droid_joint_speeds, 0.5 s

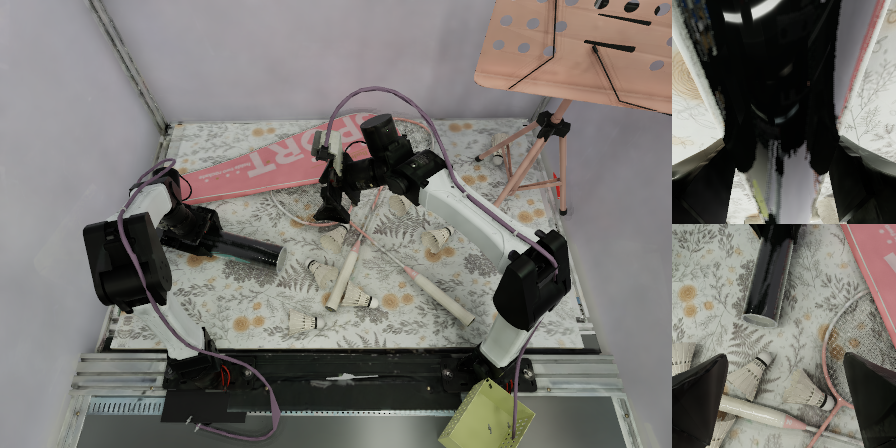R joints 36 99 91 -30 -42 -26, 303 55 254, 7 90 -43, 100 -8 -1, 87. L joints 15 102 66 -48 4 -59, 317 348 35, 13 -4 -99, 95 -28 13, 66. Camera -175 -1 955, 51 3 -86, 1 -100 -3

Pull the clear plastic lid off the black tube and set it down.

[0.00, 0.00, 0.00, 0.00, 0.00, 0.00, 0.00, 0.10, -0.13, 0.14, -0.24, 0.53, -0.24, 0.71]
